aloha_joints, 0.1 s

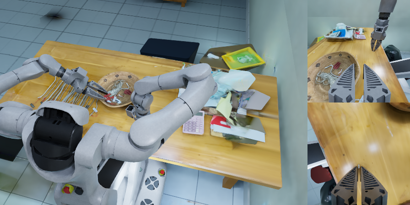R joints 32 -38 -128 -125 109 -56 -25, 318 -124 14, 0 0 -100, 94 -33 0, 10. L joints 51 77 33 -107 -42 9 -61, 434 135 146, 7 -79 -61, -100 -9 -1, 31. Camera -274 -334 1150, 58 15 -80, 25 -97 -1
[0.882, 1.348, 0.580, -1.869, -0.725, 0.162, -1.067, 0.26, 0.550, -0.660, -2.238, -2.175, 1.902, -0.969, -0.442, 0.09]

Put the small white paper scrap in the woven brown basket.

[0.882, 1.348, 0.580, -1.869, -0.725, 0.162, -1.067, 0.27, 0.547, -0.661, -2.239, -2.177, 1.901, -0.967, -0.445, 0.00]
